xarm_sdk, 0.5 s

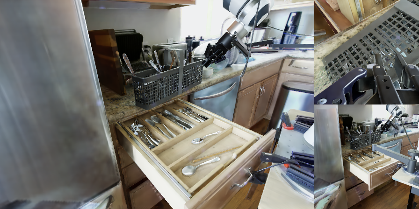R 504 -108 142, 57 28 -77, 34 77 53, 22. Camera 151 669 319, 60 -66 -44, -75 -66 -4
arm.set_servo_cartesian([504.4, -108.2, 141.7, 145.3, 20.4, 142.8])
arm.set_gripper_position(212)

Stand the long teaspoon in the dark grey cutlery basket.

arm.set_servo_cartesian([455.7, -30.2, 67.5, 146.1, -7.8, 120.9])
arm.set_gripper_position(213)
